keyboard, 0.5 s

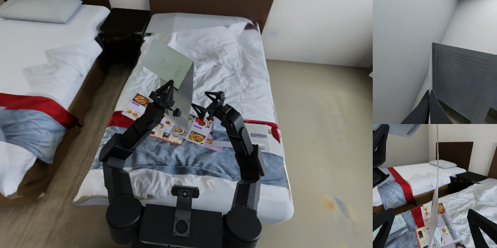R 80 660 591, -76 0 65, 65 0 76, 92. L -46 563 590, 48 -69 55, 45 73 51, 1. Camera 1152, 2 82 57, 100 -3 0

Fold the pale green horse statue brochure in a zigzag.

R> a2 f2 w4 x16 L> x1
